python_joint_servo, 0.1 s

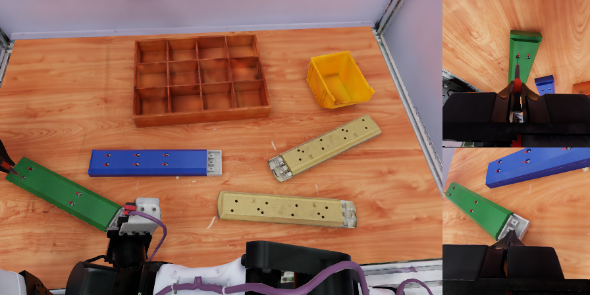R joints 85 129 79 4 58 68, 172 192 27, 87 28 -39, 11 -91 -41, 0. L joints 30 103 82 -69 1 -40, 274 428 105, 0 -3 -100, 94 -34 1, 13. Camera 7 -1 697, 46 -2 -89, -1 -100 2
right.servo_j([1.478, 2.254, 1.375, 0.066, 1.008, 1.190])
right.gripper.move(0.000)
left.servo_j([0.515, 1.792, 1.429, -1.209, 0.022, -0.704])
left.gripper.move(0.013)

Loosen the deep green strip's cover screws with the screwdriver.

right.servo_j([1.476, 2.287, 1.367, 0.019, 0.969, 1.182])
left.servo_j([0.555, 1.712, 1.328, -1.180, 0.008, -1.368])
left.gripper.move(0.000)
